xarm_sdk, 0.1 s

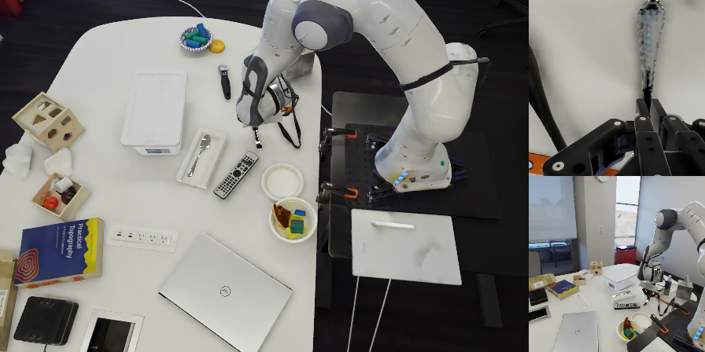R 462 -210 26, 1 0 -100, 96 28 1, 8. Camera 357 577 1176, 4 -45 -89, -100 -10 1
arm.set_servo_cartesian([461.6, -210.2, 25.6, 179.5, 0.3, 106.5])
arm.set_gripper_position(82)

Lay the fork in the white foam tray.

arm.set_servo_cartesian([470.5, -195.9, 89.6, 180.2, -0.1, 106.5])
arm.set_gripper_position(0)
